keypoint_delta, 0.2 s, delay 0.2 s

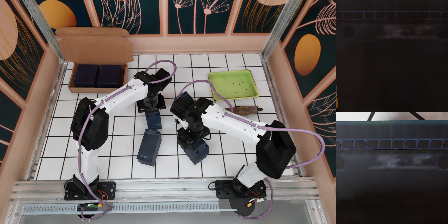R 100 841 344, 1 100 -1, 82 0 57, 62. L -74 847 500, -5 98 19, 98 1 20, 62. Camera 939, 0 87 49, 100 0 0

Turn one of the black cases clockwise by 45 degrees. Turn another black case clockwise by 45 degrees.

R500478500531500527466501475 L498475501466498496545499517
